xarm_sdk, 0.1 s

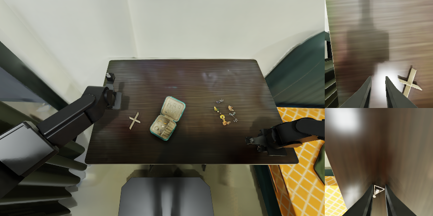R 380 -397 12, 0 0 -100, 100 -4 0, 19. L 558 230 88, 37 -3 -93, -8 -100 0, 21. Base. Camera 221 24 637, 50 0 -87, 0 -100 0
right.set_servo_cartesian([380.1, -397.2, 12.1, -179.9, 0.0, 88.0])
right.set_gripper_position(161)
left.set_servo_cartesian([558.2, 230.2, 88.2, -179.7, -21.9, -4.6])
left.set_gripper_position(179)
base.move(0.0, 0.0, 0.0)

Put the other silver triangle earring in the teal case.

right.set_servo_cartesian([380.3, -397.2, 12.2, -179.9, 0.1, 87.9])
right.set_gripper_position(98)
left.set_servo_cartesian([558.0, 230.1, 87.9, -179.7, -21.8, -4.6])
left.set_gripper_position(185)
